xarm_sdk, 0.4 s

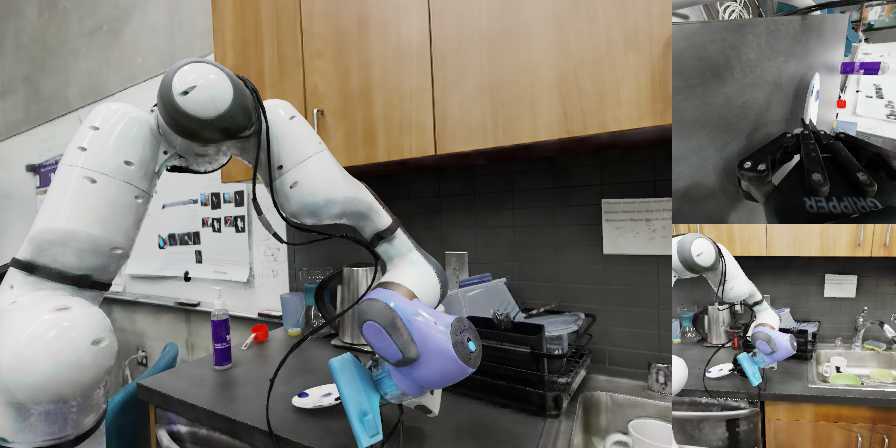R 456 -86 28, 24 82 -52, 14 50 85, 4. Camera -170 -551 387, 81 59 -2, 59 -81 -5
arm.set_servo_cartesian([455.7, -85.8, 28.0, 121.3, 0.2, 163.8])
arm.set_gripper_position(34)

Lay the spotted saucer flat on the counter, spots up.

arm.set_servo_cartesian([460.4, -85.3, 26.7, 120.7, -0.4, 164.1])
arm.set_gripper_position(0)
